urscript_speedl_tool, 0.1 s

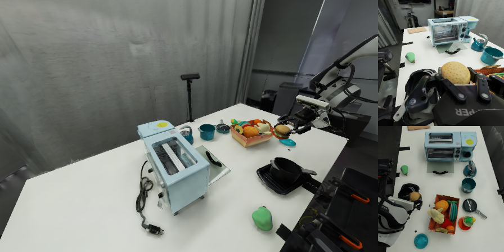R 469 375 567, -87 43 -24, -26 0 96, 68. Camera 587, -1 51 86, 100 2 0

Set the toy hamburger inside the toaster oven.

speedl(in_tool([0.083, 0.016, 0.121, 0.19, -0.01, -0.10]), a=5)
rq_move(175)
